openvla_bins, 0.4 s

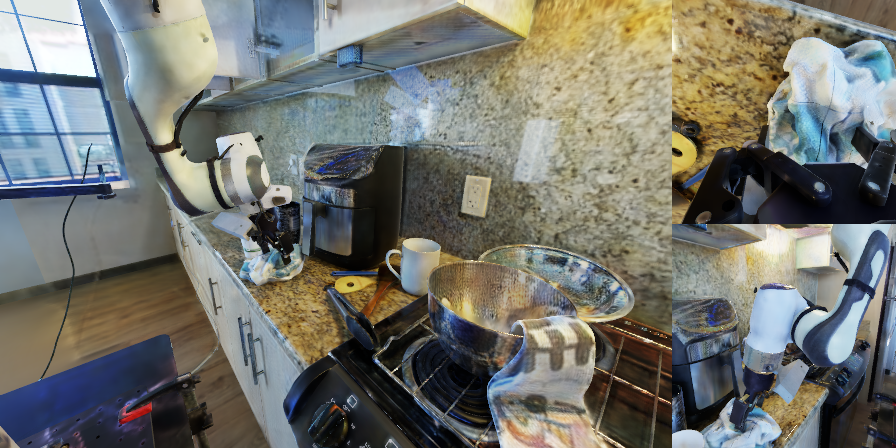R -166 99 740, 17 84 51, -77 -21 60, 86. Camera 386, 0 -94 -33

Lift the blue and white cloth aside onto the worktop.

131 137 132 128 128 128 255
